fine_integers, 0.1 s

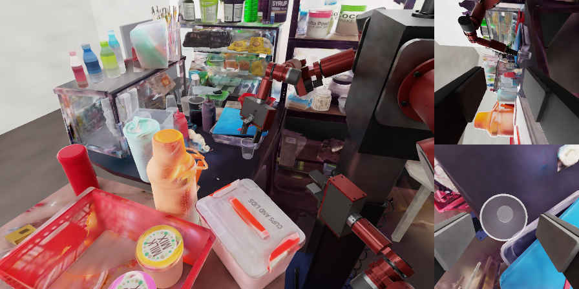R 417 -124 105, 19 21 -96, 74 -67 0, 70. L 182 162 157, 60 -80 1, -3 -4 -100, 43. Camera 307 770 675, 22 -79 -57, -96 -26 -1
41663,-12387,10539,-27442,-12198,-3978,7023,18225,16201,15702,-6656,18416,-18876,4269

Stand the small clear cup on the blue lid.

41509,-12216,10124,-27406,-12206,-3961,7071,18233,16203,15686,-6641,18418,-18862,4174
